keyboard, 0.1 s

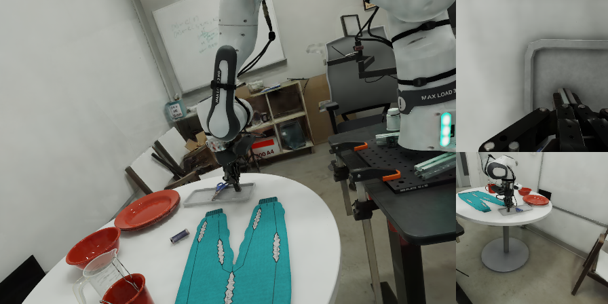R -97 422 880, 2 100 -1, -35 0 -94, 1. Camera 439, -10 30 95, 95 30 0

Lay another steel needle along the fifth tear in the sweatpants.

> a3 f5 w1 x1
